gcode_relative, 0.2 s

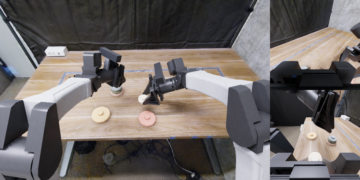R 442 -8 103, 5 91 -41, 100 -5 1, 50. L 518 102 161, 70 -58 -41, -65 -76 -2, 33. Camera 15 49 626, 68 -2 -73, -4 -100 -1

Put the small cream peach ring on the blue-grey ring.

T1 G91 G1 X-0.4 Y1.9 Z-0.1 A0.1 B-0.2 C0.4 S8.3
T2 G91 G1 X-16.9 Y-9.2 Z0.3 A-0.1 B0.0 C-8.0 S32.7
